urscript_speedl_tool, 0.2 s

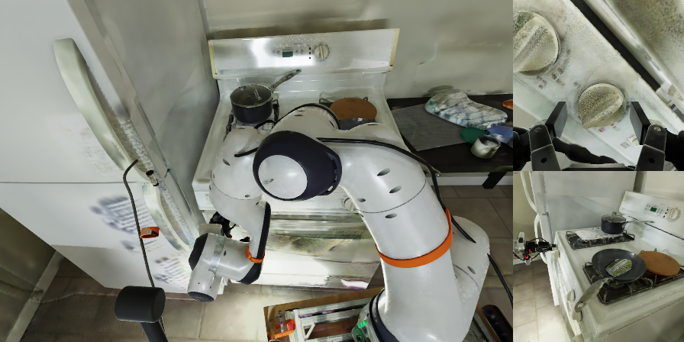R -176 755 567, 8 18 98, -72 69 -6, 67. Camera 700, -7 72 69, 100 9 0

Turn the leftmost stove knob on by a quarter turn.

speedl(in_tool([0.002, 0.001, 0.001, -0.01, 0.02, 0.01]), a=5)
rq_move(50)
